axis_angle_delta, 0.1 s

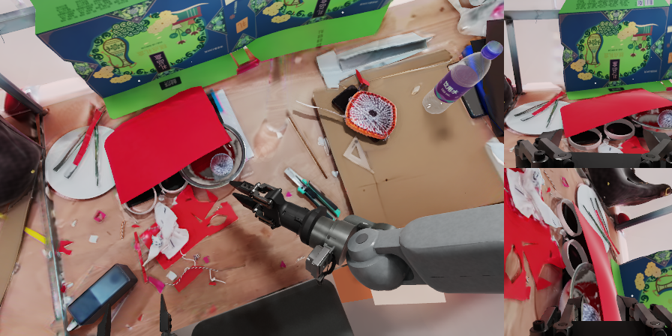R 559 -24 107, 71 60 -37, 47 -1 88, 38. L 409 201 179, 95 -16 -28, -17 -99 1, 89. Camera 388 2 772, 29 -11 -95, -33 -94 0

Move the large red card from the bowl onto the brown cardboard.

right position: 1.3 7.0 -1.8; rotation: -0.60 -0.75 0.29 13.6; gripper: 3.7
